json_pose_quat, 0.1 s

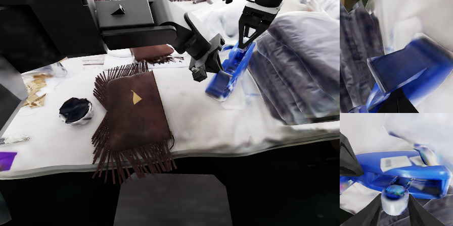R 590 -187 129, 1 2 -100, 81 -58 0, 36. L 535 -132 65, -16 -78 -61, 13 59 -79, 0. Base. Camera 218 23 336, 52 1 -86, 2 -100 0
{"right": {"position": [0.590, -0.187, 0.129], "rotation": [0.007, -0.889, -0.458, -0.008], "gripper": 0.036}, "left": {"position": [0.535, -0.132, 0.065], "rotation": [0.043, -0.095, -0.891, 0.441], "gripper": 0.000}, "base": [0.000, 0.000, 0.000]}

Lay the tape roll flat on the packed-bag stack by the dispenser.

{"right": {"position": [0.592, -0.188, 0.158], "rotation": [0.023, -0.887, -0.459, -0.037], "gripper": 0.025}, "left": {"position": [0.535, -0.130, 0.061], "rotation": [0.044, -0.090, -0.895, 0.436]}}
